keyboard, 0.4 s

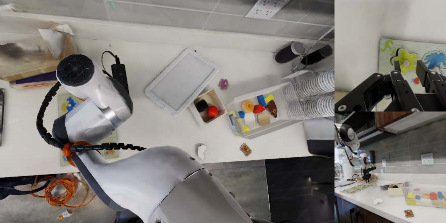R -154 639 156, -6 99 9, 21 10 -97, 28. Camera 700, 16 97 17, 99 -17 0

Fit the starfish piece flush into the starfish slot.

> a3 r12 w1 k3 e4 l3 z3
